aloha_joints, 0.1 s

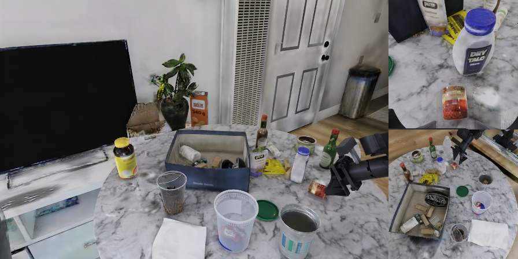R joints -25 108 42 23 -20 -15, 382 -127 50, 77 2 -64, 0 -100 -3, 58. Camera 254 615 588, 66 -60 -45, -68 -73 -3
[-0.436, 1.881, 0.726, 0.406, -0.345, -0.268, 0.78]

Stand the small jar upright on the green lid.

[-0.412, 2.002, 0.762, 0.546, -0.337, -0.255, 0.78]
